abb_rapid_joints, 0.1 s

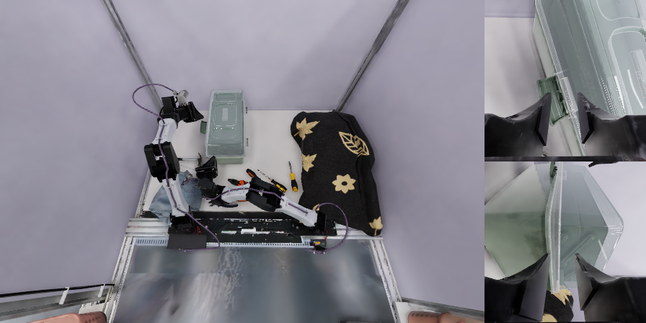R joints 74 151 104 47 66 -93, 319 200 122, 99 14 -1, 0 4 100, 35. L joints 10 120 103 -20 38 -7, 561 292 187, 73 -50 -47, -28 -84 46, 34. Camera -177 29 982, 49 2 -87, 1 -100 -2
T_ROB_R: MoveAbsJ [74.1,150.7,104.3,46.6,66.2,-93.2], vmax, fine, tool0;
T_ROB_R: g_MoveTo 35.1;
T_ROB_L: MoveAbsJ [9.9,120.5,103.4,-19.6,37.7,-6.7], vmax, fine, tool0;
T_ROB_L: g_MoveTo 34.2;

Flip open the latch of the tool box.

T_ROB_R: MoveAbsJ [74.9,146.0,100.5,48.8,67.9,-84.2], vmax, fine, tool0;
T_ROB_R: g_MoveTo 41.7;
T_ROB_L: MoveAbsJ [13.5,123.0,98.0,-9.3,48.5,-30.9], vmax, fine, tool0;
T_ROB_L: g_MoveTo 35.1;
